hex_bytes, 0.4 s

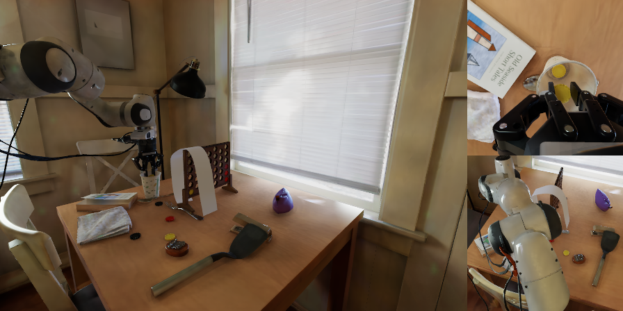R -373 322 981, 1 100 -2, 71 1 70, 31. Camera 429, 0 23 97, 100 0 0

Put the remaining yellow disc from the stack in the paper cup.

8077FF889800800800FEB
